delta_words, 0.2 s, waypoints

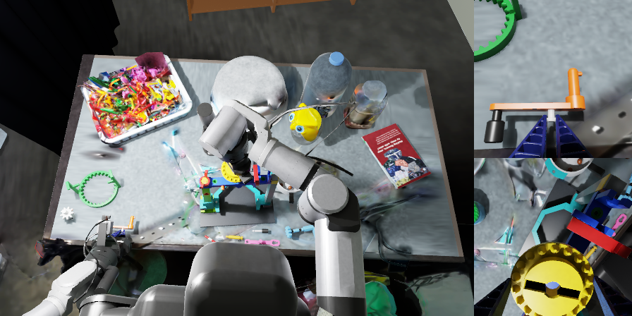R 18 1000 412, 15 98 12, 56 2 -83, 82. L -372 1274 281, 7 70 71, 100 -3 -6, 11. Camera 1326, 2 91 40, 100 -2 0

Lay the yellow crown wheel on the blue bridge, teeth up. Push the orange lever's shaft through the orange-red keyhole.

R right 1 down 14 near 5 cw 2 tipright 1 close 15 L close 11
